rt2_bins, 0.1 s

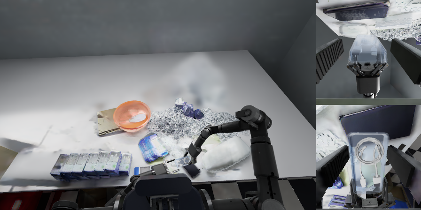R 410 -224 93, -8 23 -97, -95 -32 0, 62. L 381 -141 87, 34 -91 -24, 94 35 3, 74. Camera -88 20 1280, 67 -3 -74, -6 -100 -1

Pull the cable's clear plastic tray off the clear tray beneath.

0 128 128 128 128 128 128 66 128 127 128 129 128 128 0
